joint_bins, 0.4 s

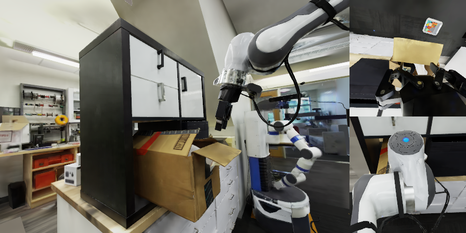R joints 19 -19 -20 -136 -7 135 0, 522 -5 324, 30 1 -96, -8 100 -1, 88. Camera 367 522 356, 57 -82 6, -82 -57 -5

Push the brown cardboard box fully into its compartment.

125 125 137 124 127 126 149 254
